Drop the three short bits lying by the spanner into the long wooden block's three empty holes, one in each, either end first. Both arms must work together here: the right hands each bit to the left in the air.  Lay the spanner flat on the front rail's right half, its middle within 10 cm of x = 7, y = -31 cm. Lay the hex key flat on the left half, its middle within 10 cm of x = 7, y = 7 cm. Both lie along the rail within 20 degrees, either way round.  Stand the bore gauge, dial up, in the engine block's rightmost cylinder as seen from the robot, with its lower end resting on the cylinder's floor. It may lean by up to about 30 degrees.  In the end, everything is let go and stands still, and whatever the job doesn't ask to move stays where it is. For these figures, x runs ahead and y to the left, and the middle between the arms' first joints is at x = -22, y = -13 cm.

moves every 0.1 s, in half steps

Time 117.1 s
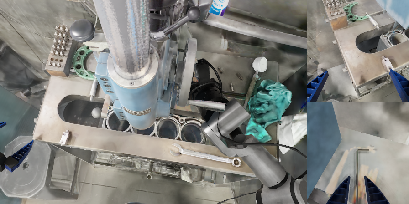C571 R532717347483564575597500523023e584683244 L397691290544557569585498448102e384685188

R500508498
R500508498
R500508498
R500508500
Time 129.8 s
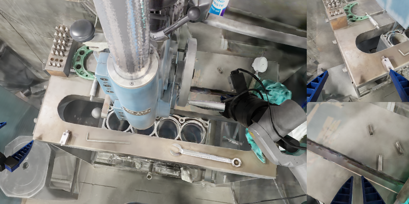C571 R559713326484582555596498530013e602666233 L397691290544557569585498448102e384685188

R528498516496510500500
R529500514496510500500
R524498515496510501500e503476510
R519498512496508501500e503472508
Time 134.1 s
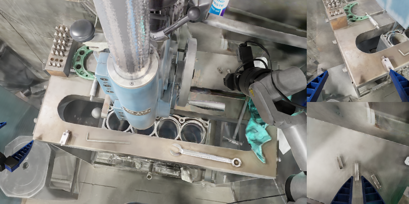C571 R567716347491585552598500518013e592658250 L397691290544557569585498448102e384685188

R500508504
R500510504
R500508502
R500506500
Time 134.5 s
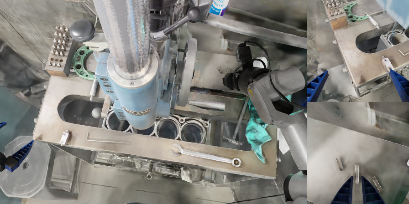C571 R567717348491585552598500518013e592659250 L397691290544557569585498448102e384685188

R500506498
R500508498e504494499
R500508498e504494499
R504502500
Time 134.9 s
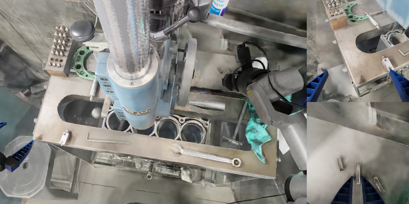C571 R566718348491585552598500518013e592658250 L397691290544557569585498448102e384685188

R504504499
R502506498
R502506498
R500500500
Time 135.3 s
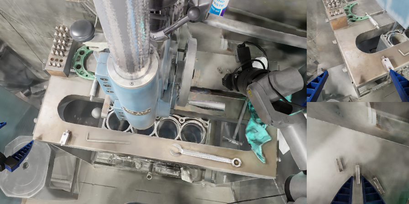C571 R566718348491585552598500518013e592658250 L397691290544557569585498448102e384685188

hold
hold
hold
hold
R500500500500500500488
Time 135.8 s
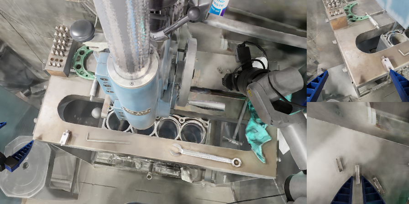C571 R566718348491585552598500518013e592658250 L397691290544557569585498448102e384685188

R500500500500500500488
hold
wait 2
R500494500
R500486500
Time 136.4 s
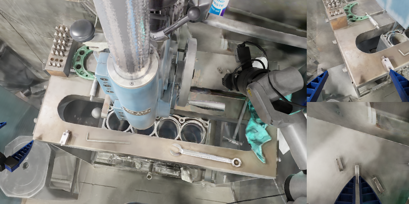C571 R566718348491585552598500518005e592658250 L397691290544557569585498448102e384685188

R503466490
R508450481
R511442477
R511442477
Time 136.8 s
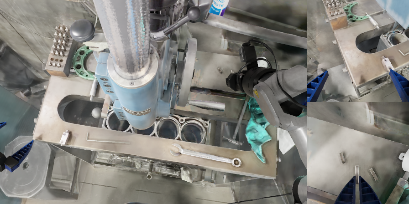C571 R567709344491585551598500518005e595654248 L397691290544557569585498448102e384685188

R508462487
R502484498
hold
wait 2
R491502495502496502496e505502495
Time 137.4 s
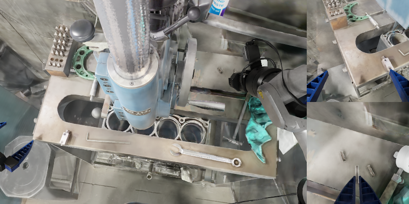C571 R567706343490585552598500518005e596653246 L397691290544557569585498448102e384685188

R462512481499484506496e507510489
R427526459498468514496e512518481
R389530436500454520496e518526472
R368528411501444526496e521530464
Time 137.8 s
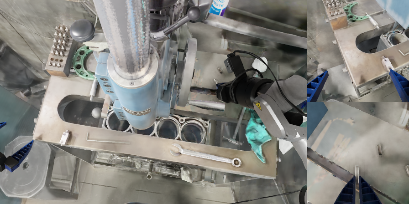C571 R553709335472583548592509539005e598656243 L397691290544557569585498448102e384685188

R351516387502440532496e521534458
R347500366505440539496e522534450
R349478350509442543496e523532444
R363460342510446546496e521530442
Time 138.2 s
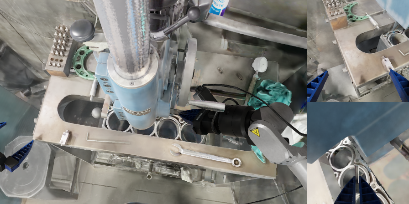C571 R520708308432568529560528575005e603662234 L397691290544557569585498448102e384685188

R377442339510452548496e519526442
R396428350510462546496e517520442
R416422363511470544496e515516445
R436424381507478539496e512510449
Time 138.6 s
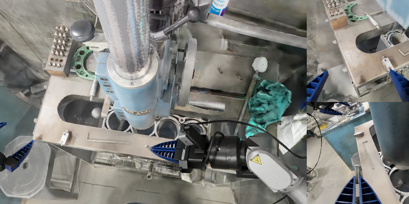C571 R495691274406535508520535592005e606667222 L397691290544557569585498448102e384685188

R455436406504486531496e509506457
R470450432503490523496e506504468
R485470462502496514496e504502480
R496490487e501500490
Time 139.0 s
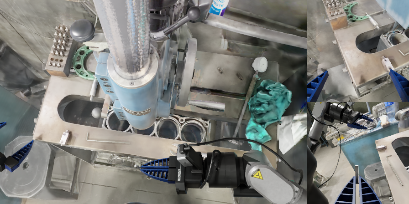C571 R490682262402520502510535593005e607668216 L397691290544557569585498448102e384685188

hold
hold
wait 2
L512500503500504498500e498500504
L541500511503514494500e494504513
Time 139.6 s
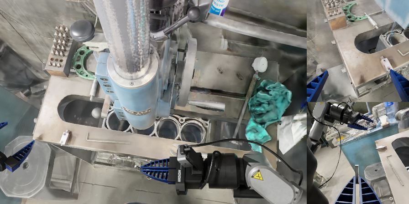C571 R490682262402520503510535593005e607668216 L399692290546556568584497446102e383685189

L582496520506526487500e488508529
L620492521504538480500e485510542
L652488513505548476500e479508556
L669482499505554474500e480508562
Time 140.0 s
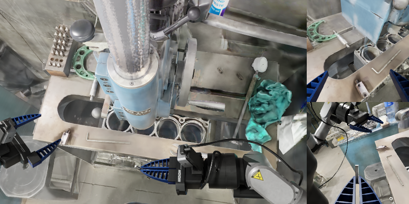C571 R490682262402520503510535593005e607668216 L421690293567547557568490427102e381687196

L678476480501556472500e481506568
L674472461500558470500e483502572
L662470444496556469500e485500573
L644472429490554470500e487496571
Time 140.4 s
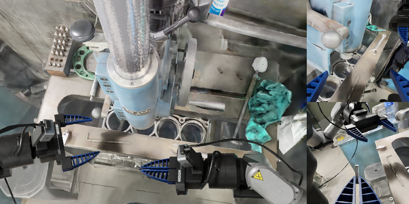C571 R490682262402520503510535593005e607668216 L459684284594527519526477406102e377687212

L623474423489550474500e490492567
L600478424486542480500e491490559
L579480429486534484500e494488550
L558484439487528488500e495488540
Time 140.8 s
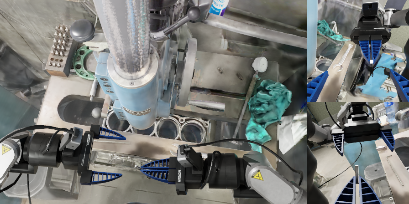C571 R490682262402520503510535593005e607668216 L479679270599514490495466406102e375685223

L538490454489520493500e496490530
L521494474493512495500e498494518
L509498489e499498508
hold
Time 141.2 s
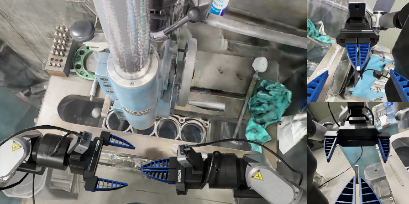C571 R490682262402520503510535593005e607668216 L483678265598510482487462408102e375684226

hold
hold
hold
L502500500500500500460
L502500500500500500460
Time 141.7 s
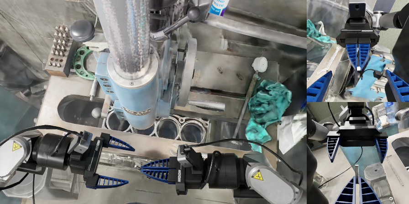C571 R490682262402520503510535593005e607668216 L483678265598510482487463408089e375684226

L504500499500500500460
L506502499500500500460
L506502499500500500460
L506500499500500500473
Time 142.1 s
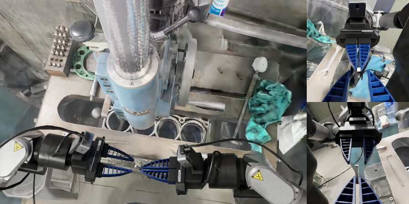C571 R490682262402520503510535593005e607668216 L484678265598510482487463408023e375684227

L508500497500500500488
L512502498
L514502498
L517502496
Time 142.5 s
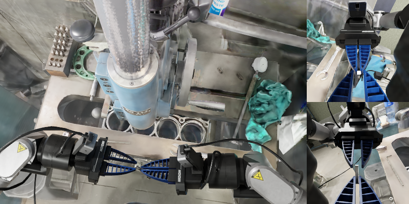C571 R490682262402520503510535593005e607668216 L486679264598510483487463408015e376685228

L510500497500500500484
L504500499500500500484
L500500500500500500495
L500500500500500500495
L500500500500500500495
R500500500500500500514
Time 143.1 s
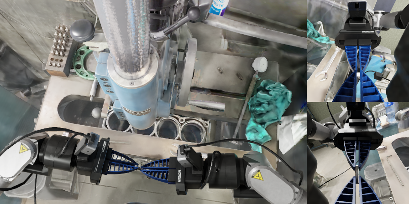C571 R490682262402520503510535593006e607668216 L487679264598510483487463408005e376685228

R500500500500500500512
R500500500500500500509
hold
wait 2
L496496501
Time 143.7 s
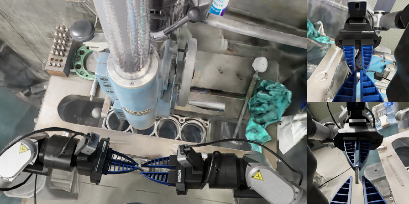C571 R490682262402520503510535593016e607668216 L487679264598510483487463408005e376685228

L494492503
L491492505
L494496503
L494496503
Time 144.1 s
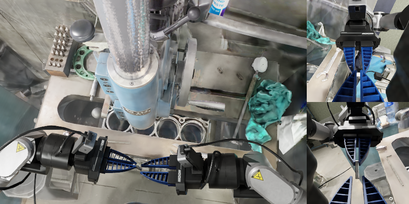C571 R490682262402520503510535593016e607668216 L486677265598510483487463408005e375684229

L494494503
L494494503
L494496503
L494496503
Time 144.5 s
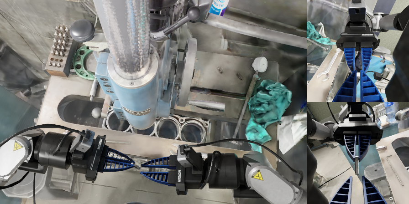C571 R490682262402520503510535593016e607668216 L484676265598510483487463408005e375684229

L494496503
L494496501
L494496501
L494496503
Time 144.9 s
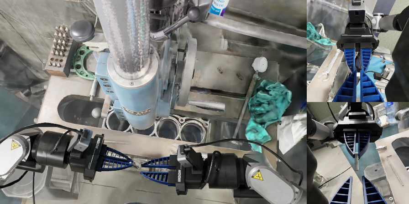C571 R490682262402520503510535593016e607668216 L483675266598510483487463408005e375683229

L494498503
L496498503
L496496501
L494496501
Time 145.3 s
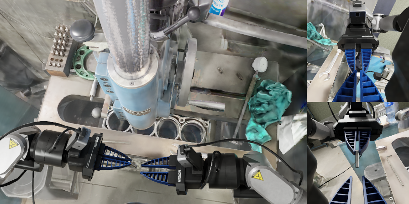C571 R490682262402520503510535593016e607668216 L483674266598510483487463408005e375683229

L494496501
L496498501
L498500502
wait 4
L493508511498496504495e496494498
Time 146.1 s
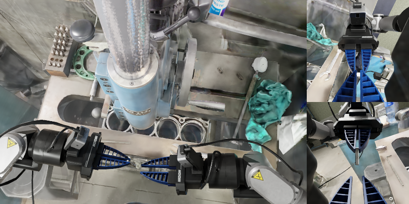C571 R490682262402520503510535593016e607668216 L482674267598510483488463408005e374681229

L472526543495486511495e485474490
L437550585489470521495e472448480
L399570618486458532495e465422475
L362580636487450541495e464398479
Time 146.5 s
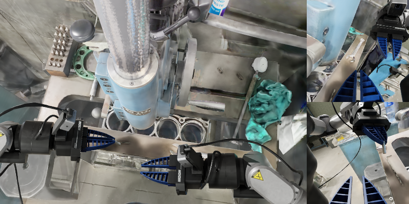C571 R490682262402520503510535593016e607668216 L466685286596527504516456412005e369669226

L331574646488446547495e469380490
L308562645491446553495e481368506
L305538641495452556495e497366526
L318516634499458554495e512374546
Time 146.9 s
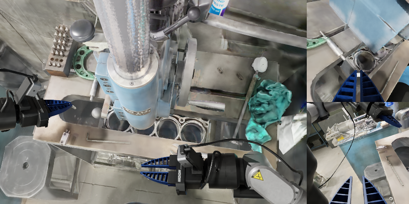C571 R490682262402520503510535593016e607668216 L432695312576557531557464426005e366647227

L346496632504466549495e526388564
L384486625507476543495e539408577
L423484617507484537495e544434582
L459492604506490529495e544458580
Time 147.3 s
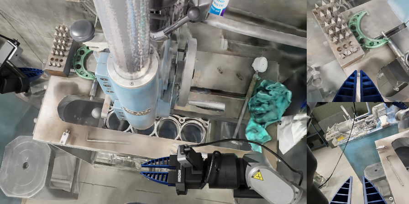C571 R490682262402520503510535593016e607668216 L407692342546575547578491438005e373627243

L483498587505494521495e542476570
L496502564504498515496e533488555
L501504538503498508496e520496533
L500504514e507500511
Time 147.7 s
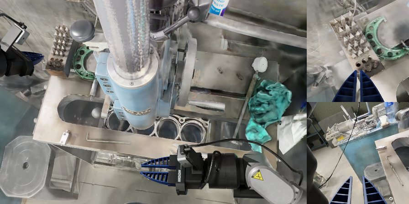C571 R490682262402520503510535593016e607668216 L406691353538578550580500440005e379624253

hold
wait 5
L500500502
L501502504
L503502506
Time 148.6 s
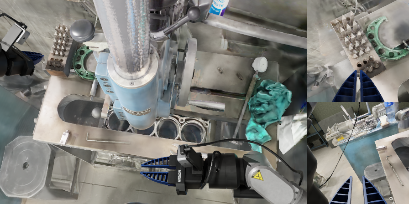C571 R490682262402520503510535593016e607668216 L405692353537578551580500440005e379624254

L505502507
L505500507
L505500507
L505502507
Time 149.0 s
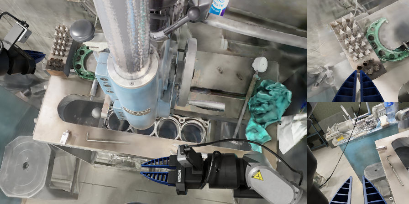C571 R490682262402520503510535593016e607668216 L406692355537578551580500440005e380624255

L505504505
L505504505
L505502505
L503502506
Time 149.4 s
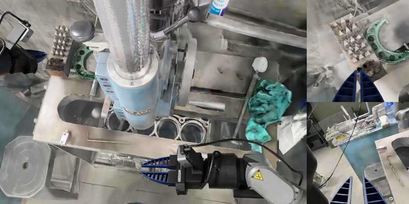C571 R490682262402520503510535593016e607668216 L407693355537578551580500440005e381624256

L503502506
L503504504
L505504505
L503504504
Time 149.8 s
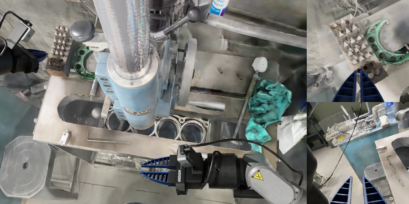C571 R490682262402520503510535593016e607668216 L408694356537578551580500440005e382624257

L503504504
L503506504
L503506504
L503506504
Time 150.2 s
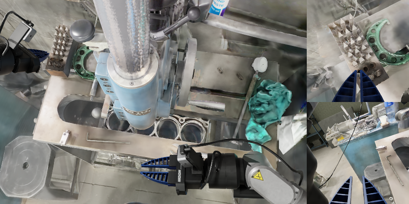C571 R490682262402520503510535593016e607668216 L408695357537578551580500440005e382624258

L503504504
L504504502
L502506502
L502506500
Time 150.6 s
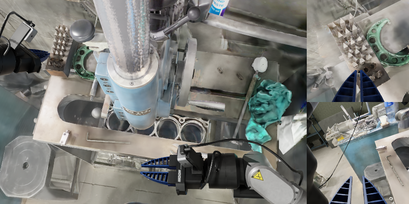C571 R490682262402520503510535593016e607668216 L408696357537578551580500440005e382625258

L502506500
L502506500
L504506500
L504506500
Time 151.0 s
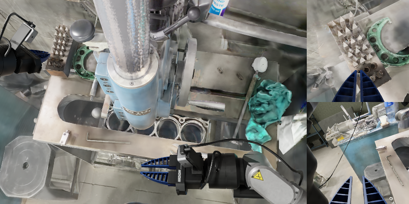C571 R490682262402520503510535593016e607668216 L408697358537578551580500441005e382625259

L504508500
L502506500
L502506500
L502506500
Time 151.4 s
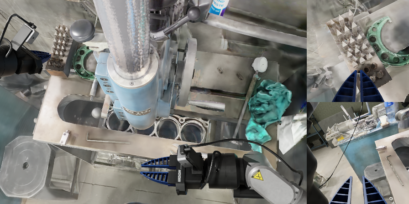C571 R490682262402520503510535593016e607668216 L408698358537578551580500440005e382625259

L502508500
L504504500
L500500500
hold
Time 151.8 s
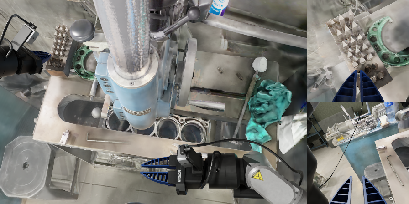C571 R490682262402520503510535593016e607668216 L408699358537578551580501441005e382625259

hold
hold
L504498500
L504496500
L504496500
